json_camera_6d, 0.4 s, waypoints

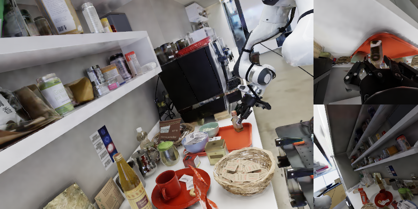R 439 96 1189, -50 86 12, 8 19 -98, 59. Camera 551, -37 -91 -20
{"arm": {"position": [0.439, 0.096, 1.189], "rotation": [0.863, 0.477, 0.165, 0.083, 0.189, -0.978], "gripper": 0.059}}

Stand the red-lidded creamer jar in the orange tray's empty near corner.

{"arm": {"position": [0.458, 0.026, 1.179], "rotation": [0.860, 0.482, 0.166, 0.087, 0.182, -0.979], "gripper": 0.088}}
